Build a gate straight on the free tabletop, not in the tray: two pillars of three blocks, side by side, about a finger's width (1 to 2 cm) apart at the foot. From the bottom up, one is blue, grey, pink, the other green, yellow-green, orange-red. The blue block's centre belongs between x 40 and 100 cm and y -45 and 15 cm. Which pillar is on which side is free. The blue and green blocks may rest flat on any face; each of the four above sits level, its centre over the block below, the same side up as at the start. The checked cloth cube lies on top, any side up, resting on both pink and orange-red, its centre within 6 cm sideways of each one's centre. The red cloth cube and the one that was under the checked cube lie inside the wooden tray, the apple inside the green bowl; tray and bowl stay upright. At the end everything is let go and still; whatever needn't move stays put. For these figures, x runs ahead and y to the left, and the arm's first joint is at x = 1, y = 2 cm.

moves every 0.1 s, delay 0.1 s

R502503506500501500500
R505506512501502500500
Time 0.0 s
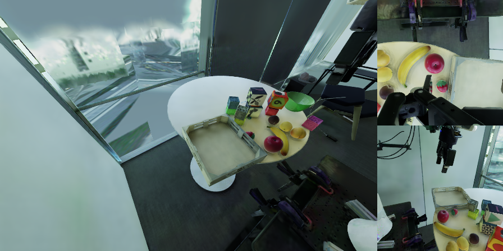C546 R597544325494597477414483452087e644463230

R512514530502506500500
R519522545502510499500
R528530561503517498500
R532535572504521497500
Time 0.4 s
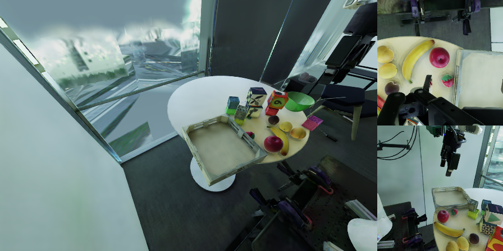C546 R600548333491598480411483457087e642463234

R534536580504526495500
R533536583505528494500
R532535584505531494500
R530535584504532494500
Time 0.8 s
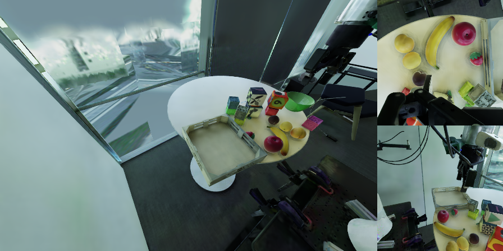C546 R610559354491599488403488479087e637462247

R530535584504533494500
R530535585504533494500
R529537585503531494500
R529539584502529494500
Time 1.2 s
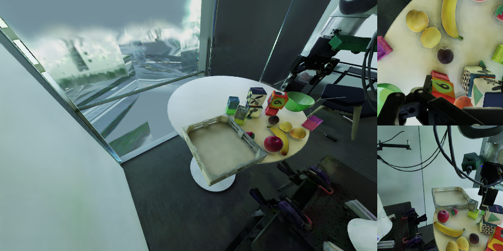C546 R620570376494600497401495510087e630465264

R526543577502525495500
R523546569501521495500
R515540551500516497500
R509533535500511498500
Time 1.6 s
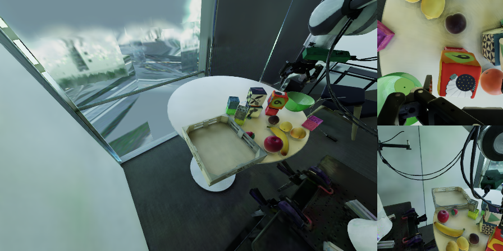C546 R629583395499600500406499533087e625472282

R503518522500507499500
R501506513501504500500
R500497509501503501500
R500494507501503501500
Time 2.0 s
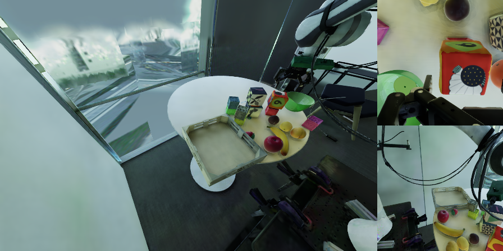C546 R630590401501600499408501538087e622477290

R500495505
R500496504
R500498503
hold
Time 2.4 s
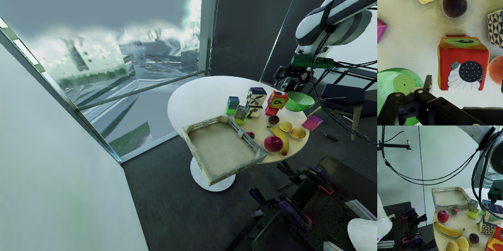C546 R630589402501600501408500540087e623477290

hold
hold
hold
hold
hold
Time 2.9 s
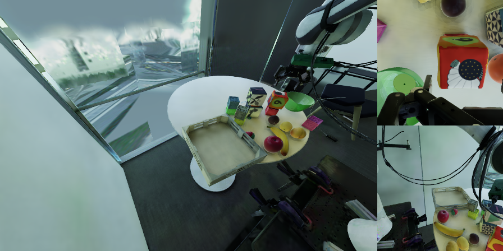C546 R630589402500600501409500541087e623477290

hold
hold
hold
hold
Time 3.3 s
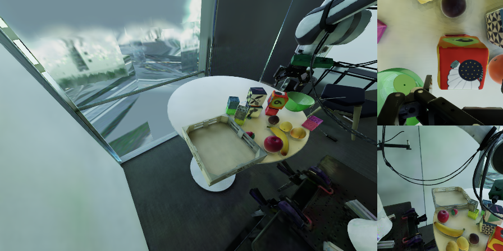C546 R630589402500600500409500541087e622478291

R499507500
R498515500500501500500
R498527500
R498536501500502500500
R498538502
R499536502
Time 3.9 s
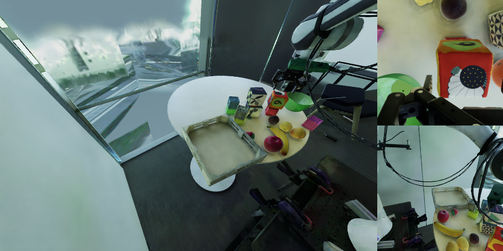C546 R630595402500600498409501542087e622480293

R499530502
R499525502
R499515501
R499508501
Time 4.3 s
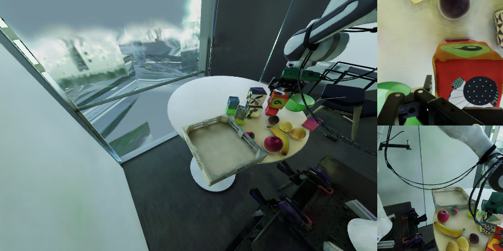C546 R630605402501600497410502543087e620483297

R500502500
R499500500
hold
hold
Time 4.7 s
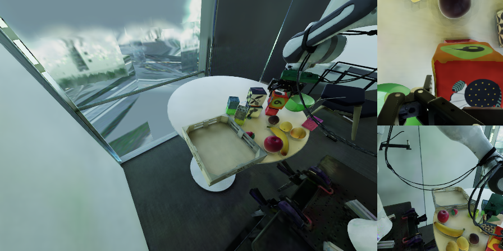C546 R630606402501600498410502543087e620484298

hold
R500500497
R500499496
R500498497
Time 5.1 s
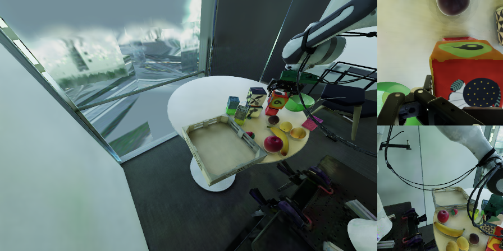C546 R630607403501600499410501543087e620484298

R500497497
R500497498
R500498499
hold
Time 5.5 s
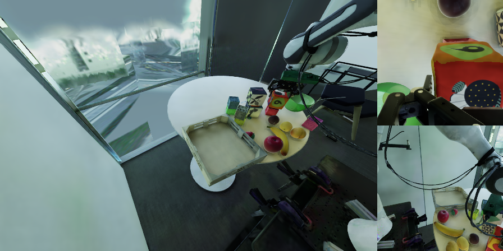C546 R630606402500600500410500543087e621483297

hold
hold
hold
R500501501500500500460
R500501501500500500460
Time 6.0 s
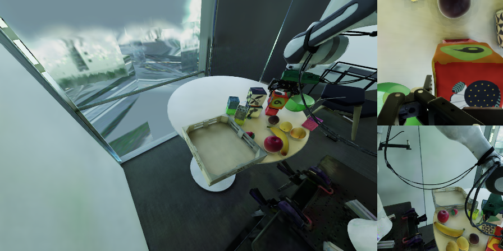C546 R630606402500600500409500542086e621483297

R500501501500500500460
R500501501500500500460
R499501501500500500460
R499501501500500500460
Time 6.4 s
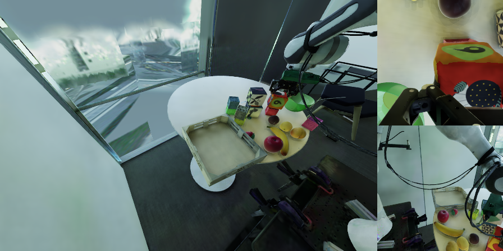C546 R630606402500600500409500542067e621483297

R499501501500500500460
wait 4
R500497501
R500493501
R500485501
R500478501
R501462500
R501448498
